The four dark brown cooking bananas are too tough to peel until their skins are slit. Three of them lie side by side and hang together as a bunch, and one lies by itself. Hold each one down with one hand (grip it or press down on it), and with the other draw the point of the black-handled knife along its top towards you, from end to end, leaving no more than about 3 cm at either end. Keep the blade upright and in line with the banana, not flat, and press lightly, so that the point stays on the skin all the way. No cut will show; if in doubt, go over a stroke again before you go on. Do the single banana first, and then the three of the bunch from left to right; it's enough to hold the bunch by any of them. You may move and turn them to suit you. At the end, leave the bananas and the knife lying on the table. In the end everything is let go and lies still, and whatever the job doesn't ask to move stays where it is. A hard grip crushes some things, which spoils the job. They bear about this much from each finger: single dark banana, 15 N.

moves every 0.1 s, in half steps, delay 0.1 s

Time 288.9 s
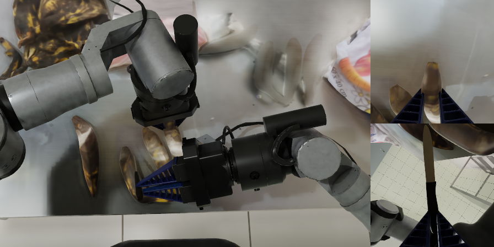C573 R505683268406531484532557424012e620668238 L520713303516598492596487526021e455639276

R498516521
R500512517
R499510514500502500490
R498510510
R499508508
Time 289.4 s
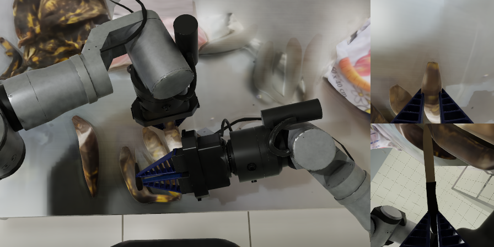C573 R504686272406532485531556423012e618670240 L520713303516598492596487526021e455639276

R499506508
R499506508
R499506508
R500506506
hold
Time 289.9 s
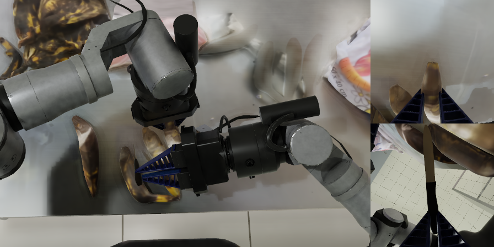C573 R504688274406531486531556423012e617671241 L520713303516598492596487526021e455639276

hold
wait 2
R496490488500494500490
R492480477500486500490
R491484479499486502490
R494496487500490500490
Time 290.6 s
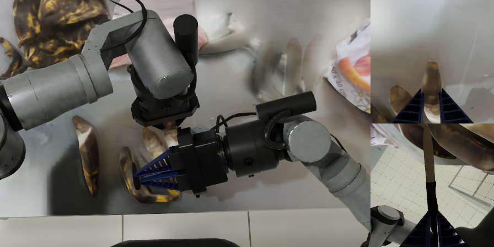C573 R503685271407531479536557426012e615671243 L520713303516598492596487526021e455639276

R497504490500492500490
R497504492500494500490
R497504492500494500490
R496502494
hold
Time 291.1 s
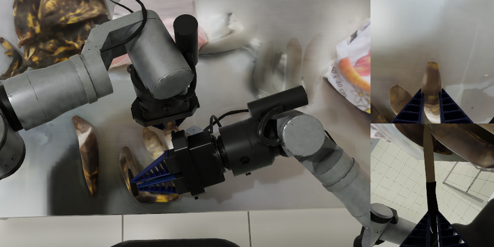C573 R502686269409531474540557428012e614671245 L520713303516598492596487526021e455639276

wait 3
R500502500
R500506500499498502490
R500510500
R502510501
R503506499
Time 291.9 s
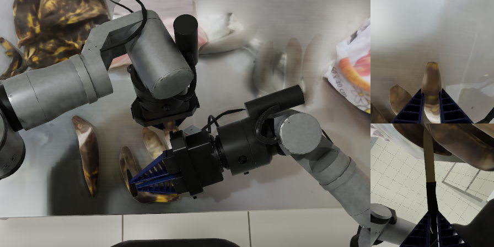C573 R502688269409531473540557428012e613672245 L520713303516598492596487526021e455639276

R501504498
hold
hold
R502502501
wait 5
R504498489
R508494480
R509492471
R509494471502500501490
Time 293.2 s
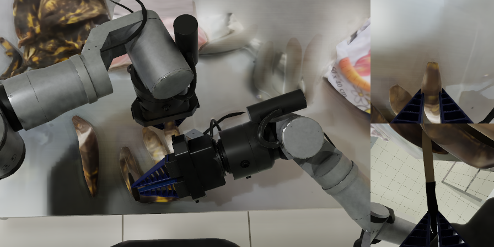C573 R503687266409531473540557428012e615672243 L520713303516598492596487526021e455639276

R512498470
R512498470501498503490
R513500473
R513500473
R513500473
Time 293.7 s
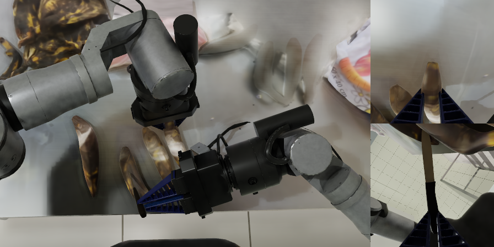C573 R506687259408530473540558429012e618671237 L520713303516598492596487526021e455639276

R513502473502500501490
R515502474
R514502475501498503490
R514502475
R515502474
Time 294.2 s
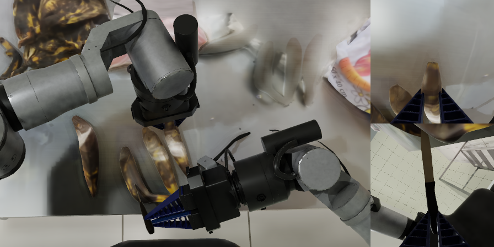C573 R509688253408529472540560430012e621669232 L520713303516598492596487526021e455639276

R520502478502494501490
R524500484502488501490
R530502495500480500490
R536504501500474500490
R538504508500472500490
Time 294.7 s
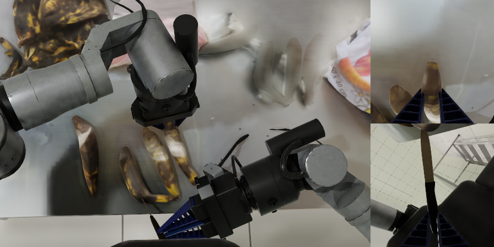C573 R517688248413528459549560437012e621669233 L520713303516598492596487526021e455639276

R540506514500470500490
R536506518502472501490
R529504518502478501490
R522504515501484498490
R511502511501492498490
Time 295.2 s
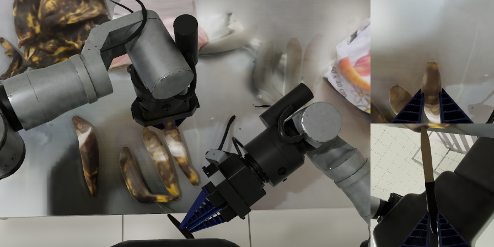C573 R526690251425528441562560450012e615670244 L520713303516598492596487526021e455639276

R510504508500494500490
R512504509500494500490
R512504509500494500490e500482517
R510504508503496499490e502478518
R509504506501496498490
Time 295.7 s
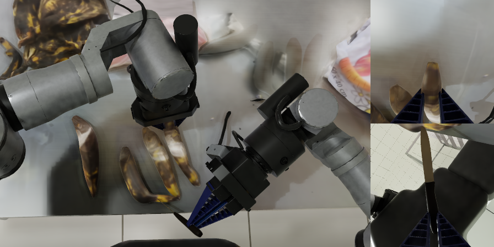C573 R528690252428528436565560453012e613669248 L520713303516598492596487526021e455639276

R509502506501496498490
R509502506501496498490
R506502507502496501490
R502502505e502482512
Re505482509
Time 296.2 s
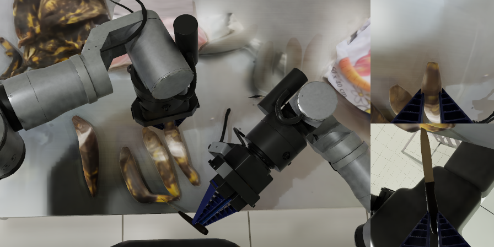C573 R530690253431528433566561456012e613667250 L520713303516598492596487526021e455639276

hold
hold
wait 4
R495468507501504498490
R492436510499508497490
R484444518501518496490
